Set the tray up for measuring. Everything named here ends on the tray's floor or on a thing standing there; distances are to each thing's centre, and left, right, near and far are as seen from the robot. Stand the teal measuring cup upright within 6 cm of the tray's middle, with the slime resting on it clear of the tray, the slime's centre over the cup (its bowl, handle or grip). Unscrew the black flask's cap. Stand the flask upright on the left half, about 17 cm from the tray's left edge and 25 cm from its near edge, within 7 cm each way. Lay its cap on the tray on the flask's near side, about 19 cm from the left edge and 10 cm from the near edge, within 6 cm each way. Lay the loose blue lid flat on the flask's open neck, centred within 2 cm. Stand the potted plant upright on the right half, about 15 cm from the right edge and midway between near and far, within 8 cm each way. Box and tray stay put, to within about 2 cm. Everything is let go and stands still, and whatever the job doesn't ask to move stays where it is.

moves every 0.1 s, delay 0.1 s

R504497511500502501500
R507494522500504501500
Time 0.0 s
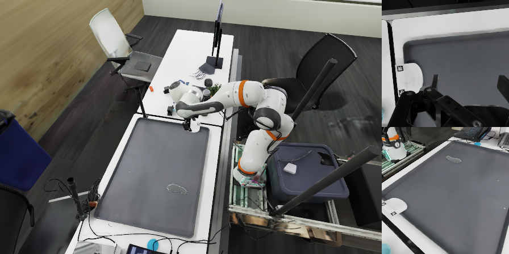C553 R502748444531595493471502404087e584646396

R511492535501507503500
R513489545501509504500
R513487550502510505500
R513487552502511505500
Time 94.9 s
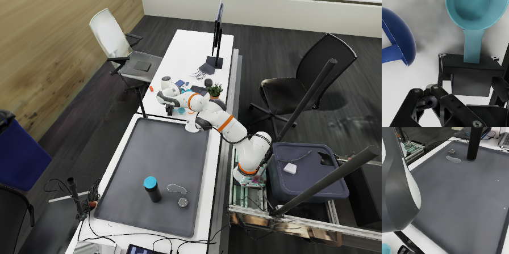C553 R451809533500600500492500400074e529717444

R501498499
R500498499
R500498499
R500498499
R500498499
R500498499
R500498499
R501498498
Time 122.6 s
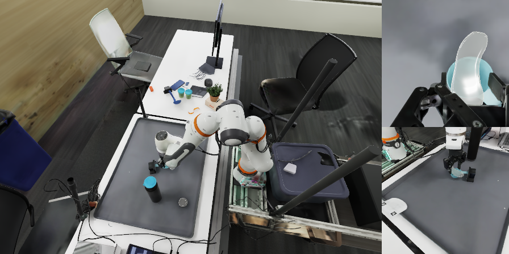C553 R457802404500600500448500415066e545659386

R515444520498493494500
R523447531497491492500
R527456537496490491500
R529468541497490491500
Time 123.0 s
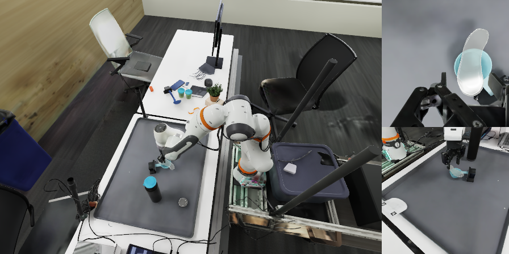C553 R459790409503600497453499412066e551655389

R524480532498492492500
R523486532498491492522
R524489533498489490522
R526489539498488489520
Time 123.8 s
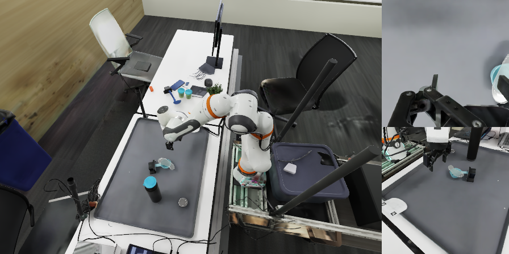C553 R472782429517598492470498405088e556653396

R519495537500489489500
R519497539501489488500
R520498540501487487500
R522498544501486485500
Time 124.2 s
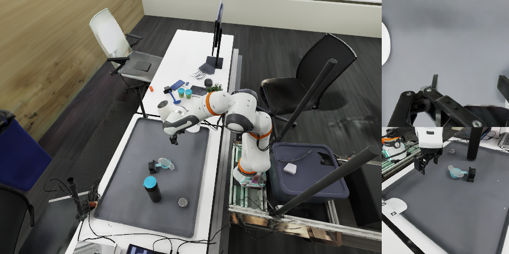C553 R478781439526596493481498402088e554654398

R524498549501485485500
R525498551502485484500
R524498549502485484500
R524498549502485484500
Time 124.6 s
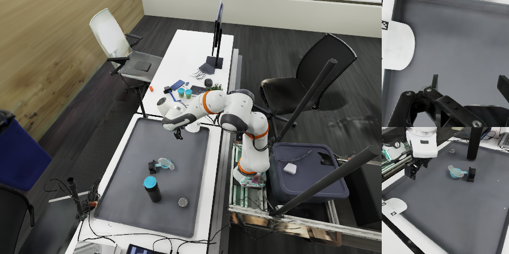C553 R486781451537593497496498400088e550657399

R523498549503484484500
R522498547503485484500
R522498548504485484500
R523497549504485484500
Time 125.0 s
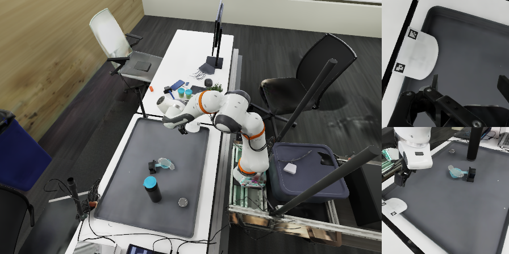C553 R493781464548588504511499401088e546660401

R522497547504485484500
R523496548505485484500
R523495549506485484500
R522495547506486485500
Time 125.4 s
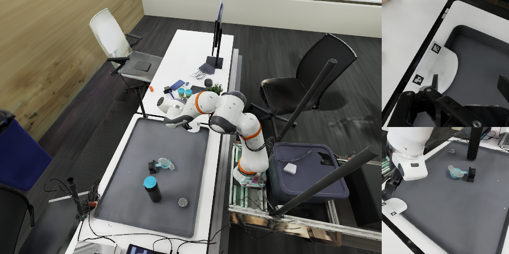C553 R499782476556581515526499404088e542663402

R522495549506486486500
R521495550507485487500
R520496551508485488500
R520496552508485488500
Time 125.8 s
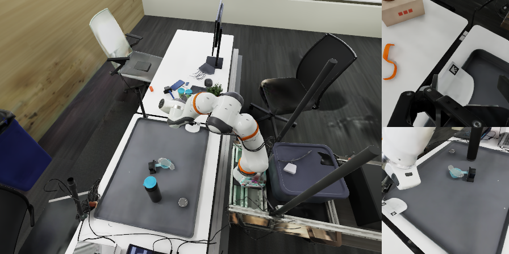C553 R507781488563573526540498408088e539665403

R522497551508485488500
R523498551508485489500
R517498538506489492500
R517497537506489492500
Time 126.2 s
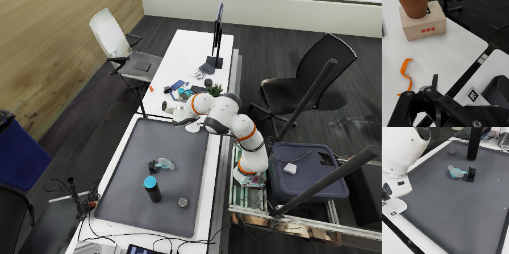C553 R513781502566564539552499415088e536667405

R517496540507488492500
R520495546508486492500
R517496538507489493500
R519497538507490494500
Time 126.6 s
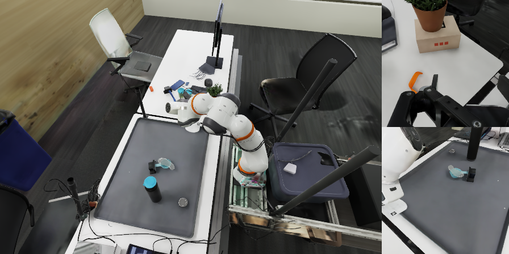C553 R518781512565557550561499421088e535669406

R519497540507490494500
R520497545508488493500
R517498537507491495500
R517500536507492496500
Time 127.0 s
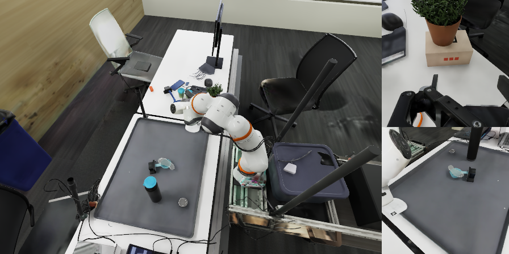C553 R525781523563551558569498427088e533671408

R515501533507493497500
R514502531507493497500
R513502528507494498500
R510501525506495498500
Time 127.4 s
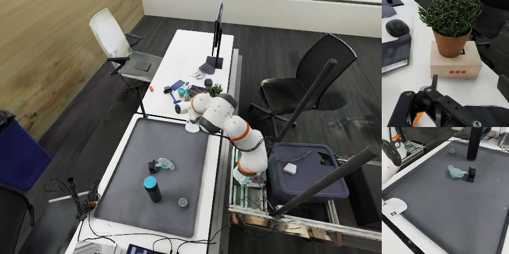C553 R530782532561546564573497432088e532673410

R506499519506496499500
R503499516505497499500
R502499515505497500500
R502499515505497500500
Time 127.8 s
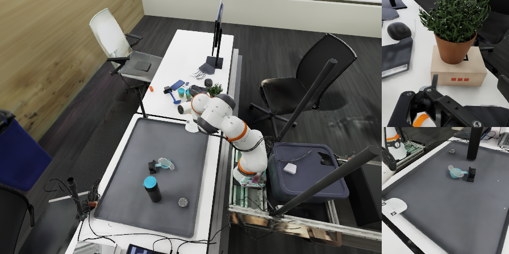C553 R533783535560544566575497434088e530675411

R502499516505497500500
R503499516505498500500
R503499515505498500500
R500497514505498500500
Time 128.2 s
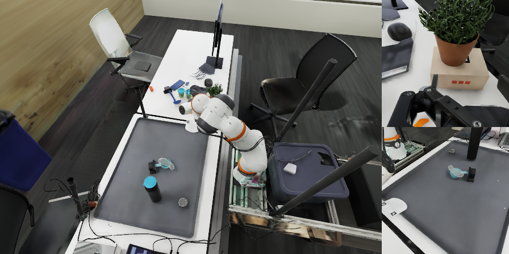C553 R535784538560543568576497435088e529677412

R498496512505498501500
R496495511505498501500
R495495510505498501500
R495494510504498501500
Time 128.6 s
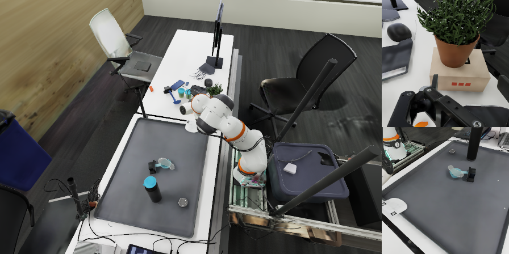C553 R536785539559543568576497436088e529678412

R495494509504498501500
R496495508504499500500
R497497506
R498499503
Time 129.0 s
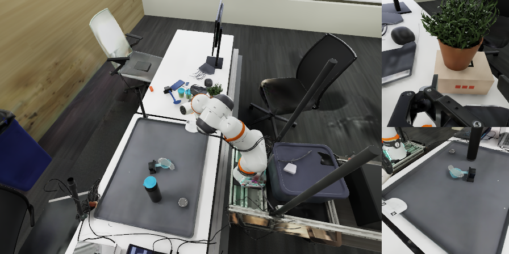C553 R535784540558541570577499436088e528678413

hold
hold
hold
hold
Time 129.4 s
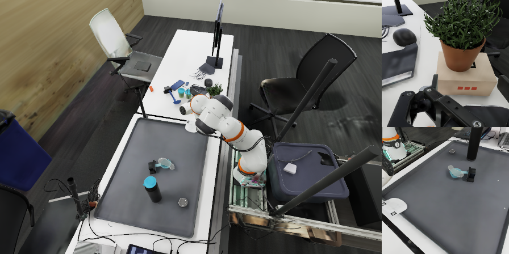C553 R535784541558540571577500437088e528679413

R500498499
R500499499
R501499498
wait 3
R501500498
R501500498
R501500498
R501500498
R501500498
R501500498
R501500498
R509503507
R516506516
R524511527
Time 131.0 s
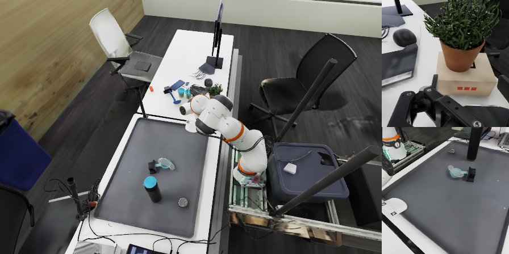C553 R535784541558540571577500436088e528679413

R528517536
R523518537
R519519538
R514519535
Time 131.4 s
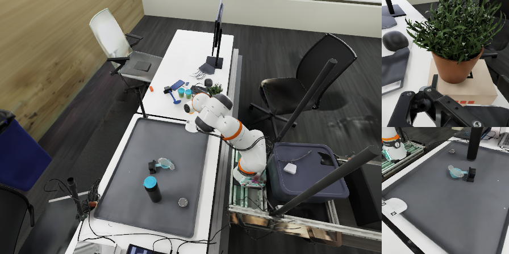C553 R544786547560540569576499435088e528682418

R507516530500497501500
R505515527500497501500
R504514525501497501500
R503512522
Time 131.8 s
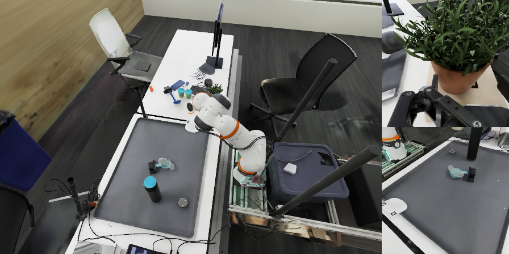C553 R549789553560541569576499435088e527686422

R504512521
R504511519
R503511518
R503511517
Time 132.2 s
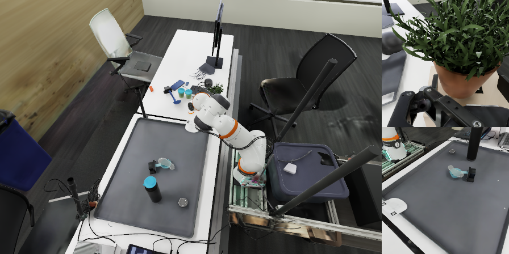C553 R550791556559540570576499435088e526689425

R503511517
R503510516
R503510516
R501509514
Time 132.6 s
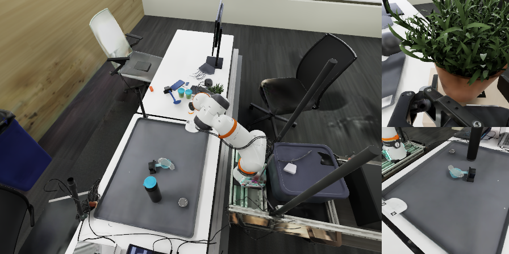C553 R552792558559540570576499436088e526690426

R500508512
R499508511
R498507510
R498507510
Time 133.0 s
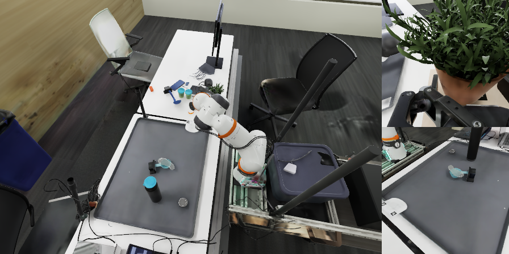C553 R553792559560540570576499435088e526691427

R498507510
R498506509
R498505506
R498503503
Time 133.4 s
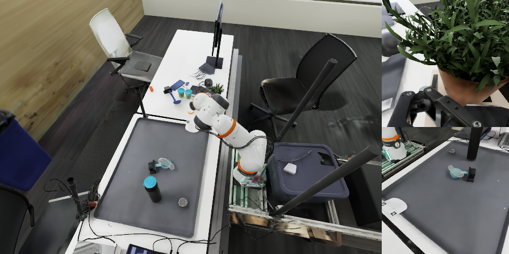C553 R553794561558540570577500436088e526692428

R498501501
R498500499
R499500498
R500500498
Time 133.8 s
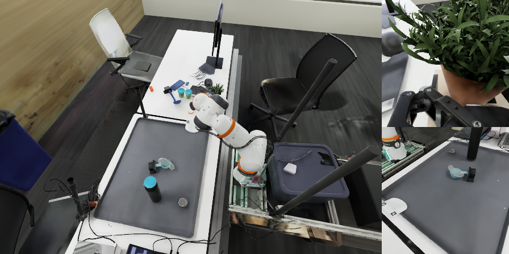C553 R552794562558540571578500437088e526694429

R500500498
R500500498
R500500498
R500500498
R500500498
R500499498
R501499498
R501499498
R501499498
R501499498
R501499498
R501499498
R501499498499501500460
R501499498499501500460
R501499498499501500460
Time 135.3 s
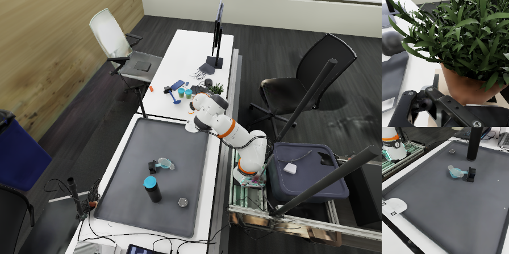C553 R552795562558540571578500437085e526694429

R500499499499500500460
R500499499500500500460
R501499500500500500460
hold
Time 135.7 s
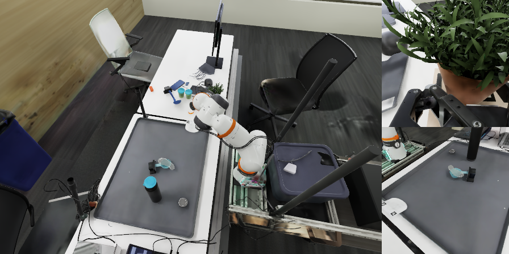C553 R552794562558541571577500437077e526692428

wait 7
R500487500
R500474500
R490461490
R480451479
R471458468
R466468460
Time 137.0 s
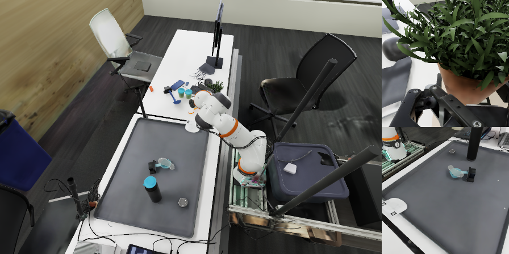C553 R549786560557541571578501437077e528687425

R466479457
R477487466
R478490468
R478492468
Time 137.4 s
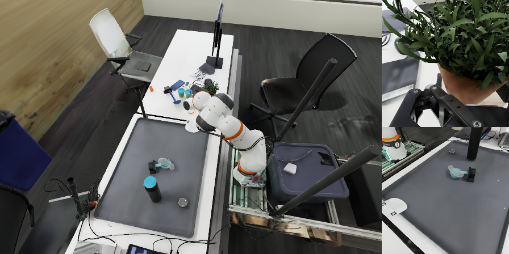C553 R539780549556541572579501438077e529679416

R474492466
R477492472
R475494470
R473495469
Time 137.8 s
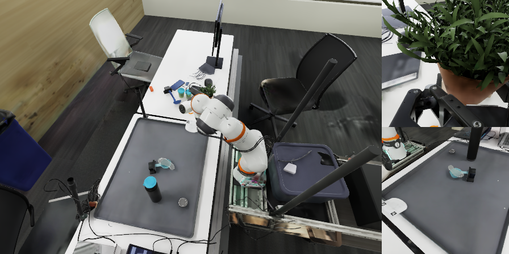C553 R532780541556541572579500438077e529677411

R470497466
R475496472
R474497470
R474498469
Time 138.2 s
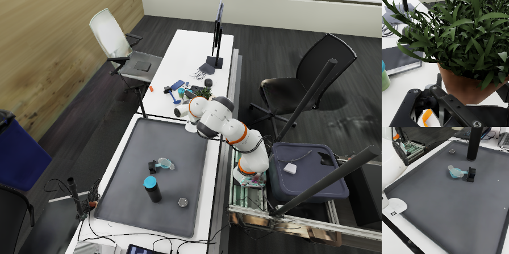C553 R523780531556541572579500438077e528675405

R471499466
R476498472
R474499471501501500490
R473500471
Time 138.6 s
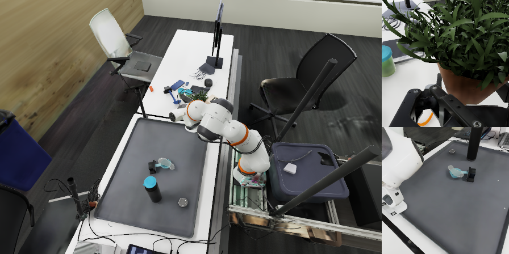C553 R516781522556541572579499438077e528675401

R470501468
R474499474
R471499474
R469500474
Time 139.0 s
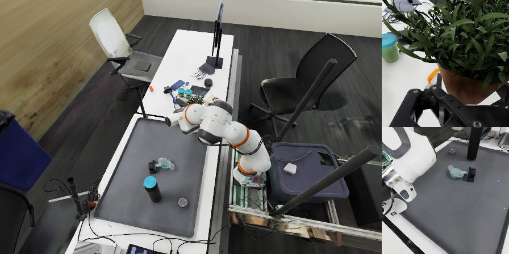C553 R509783514556542571579498439077e527675397

R466501471
R471500477503501500490
R470501476503501500490
R469503475503502500490
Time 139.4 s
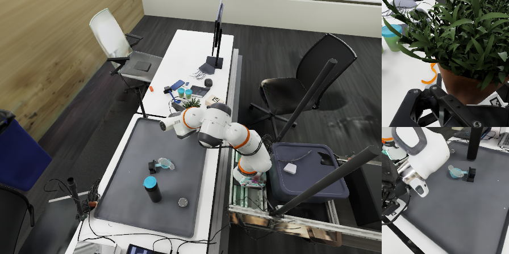C553 R500784504555543571580498439077e527675393

R466505472503502500490
R471504478504502499490
R469506477504501499490
R468508476504502498490
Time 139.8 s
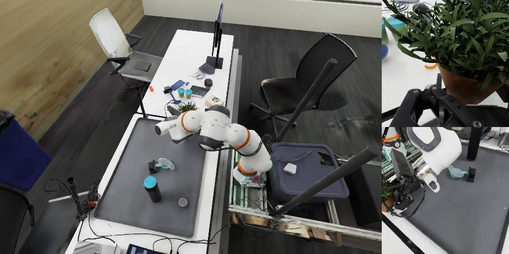C553 R493785495555544571580498440077e526676390

R464510473504502499490
R469508479505502499490
R468509478505501498490
R467511477505501498490
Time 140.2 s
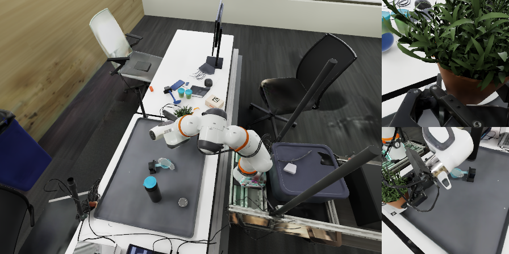C553 R486786487555544571580498439077e524678388

R464513473504502499490
R469511478504502499490
R469514477504501499490
R468517476504501498490
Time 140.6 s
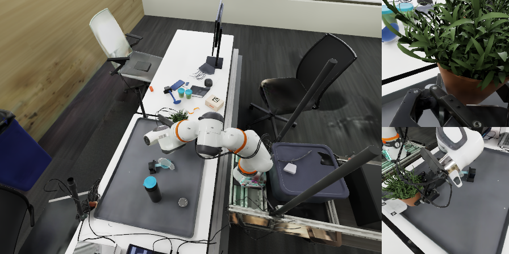C553 R477789478555544571580498440077e521683384

R466521473504501498490
R471519479504502498490
R474523482505501499490
R478525486504501499490
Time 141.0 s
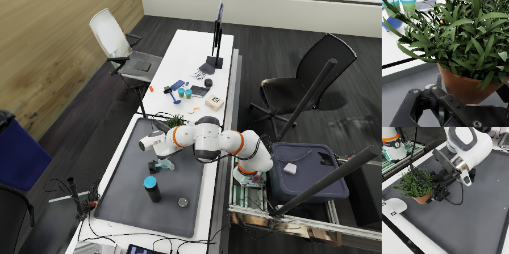C553 R469793470555544571580498440077e518688382

R481526488504502499490
R485522491504502499490
R488521495504502499490
R491521498504502499490
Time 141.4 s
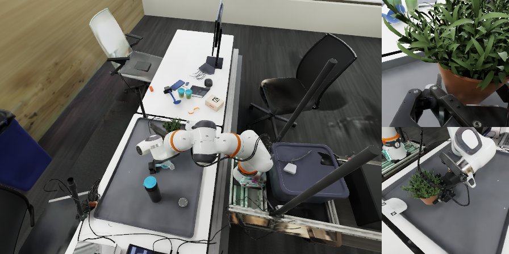C553 R465797466555543572580498440077e516693380

R493521499504502500490
R494519500504502500490
R495519500504502500490
R496519500503502500490
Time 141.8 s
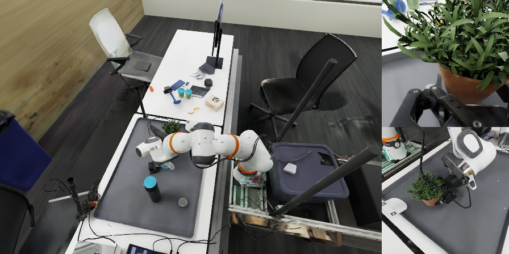C553 R464801466555542572580498440077e514697380

R496518500503502501490
R497517500503502501490
R496517500503502501490
R496515500503502501490
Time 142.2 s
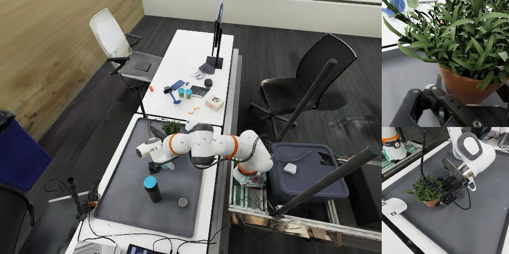C553 R464803465555542572580497440077e514698380

R496514501503502501490
R496513501503502501490
R496512501503502501490
R496512500503502501490
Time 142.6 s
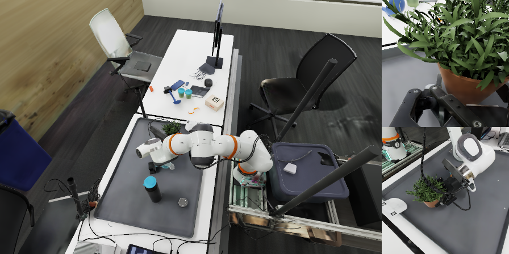C553 R464804466555542572580497440077e513699380

R497511500503502501490
R497510500503502501490
R498507501503501500490
R499503501
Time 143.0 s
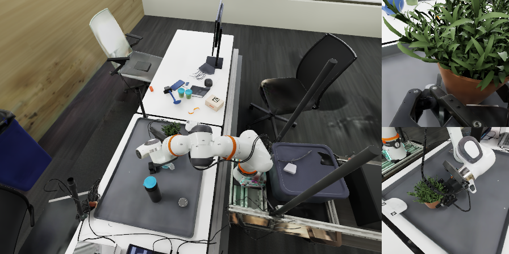C553 R464806465556542572579499439077e512701380

hold
hold
R500500501500500501514
R500500501500500501511
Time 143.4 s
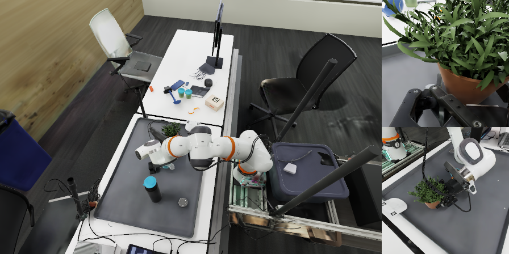C553 R463806465557540572579500438077e512703380

R500500501500499500511
R500500501499499500506
hold
hold
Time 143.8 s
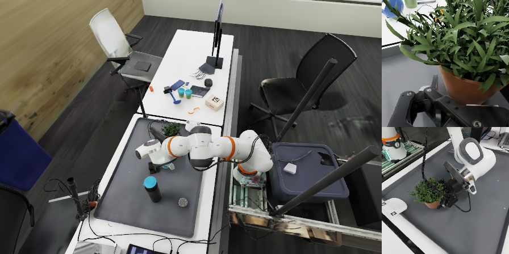C553 R463806466557540572579500438088e512703380

hold
hold
hold
hold
hold
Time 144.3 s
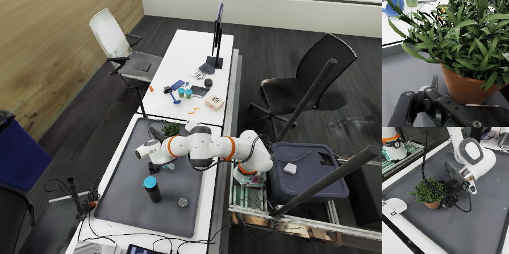C553 R463806466556541572579500439088e512703380

R496496492
R490491485
R481484475
R475477467
